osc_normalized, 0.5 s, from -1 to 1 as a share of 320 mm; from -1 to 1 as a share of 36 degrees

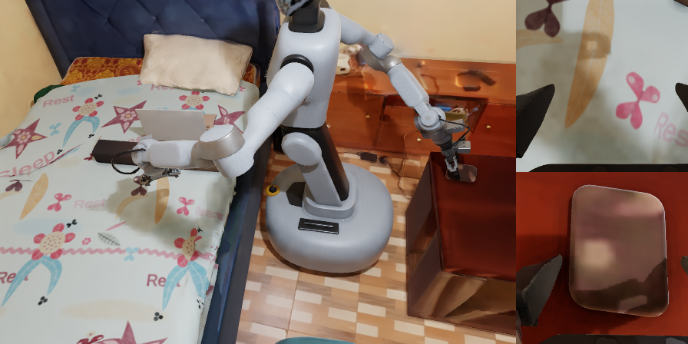R -651 -52 209, -56 5 -83, 9 100 1, 97. L 468 331 378, 22 -38 -90, -86 -51 0, 98. Camera -147 1185 1489, 18 -64 -75, -98 -21 -6

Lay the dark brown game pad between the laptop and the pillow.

[-0.023, 0.002, -0.033, 0.000, 0.000, 0.000, -1.00, 0.000, 0.000, 0.000, 0.000, 0.000, 0.000, -1.00]
